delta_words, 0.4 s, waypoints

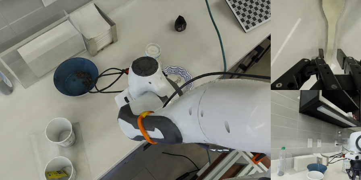R 27 859 323, 0 100 0, 96 0 -26, 31. Camera 882, 0 89 45, 100 0 0

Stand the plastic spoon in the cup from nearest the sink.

R down 14 near 1 tipaway 0 open 1
